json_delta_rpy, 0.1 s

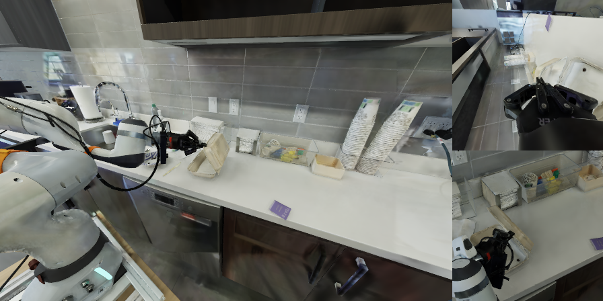R 488 -53 180, 61 -78 -18, -5 18 -98, 4. Camera 35 -461 492, 74 47 -49, 55 -84 3

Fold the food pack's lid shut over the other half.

{"arm": {"rotation": {"roll": 0.1, "pitch": -0.1, "yaw": 0.0}, "grip": 0.00}}
